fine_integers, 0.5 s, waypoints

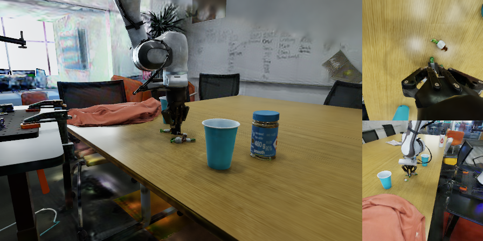R 583 -15 25, 0 0 -100, 94 35 0, 18. Camera 158 -759 267, 50 83 -23, 86 -51 0
58335,-1470,2527,-17937,-25779,-82,1806

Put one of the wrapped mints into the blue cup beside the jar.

56210,-19882,14610,-14989,-27579,-27,16
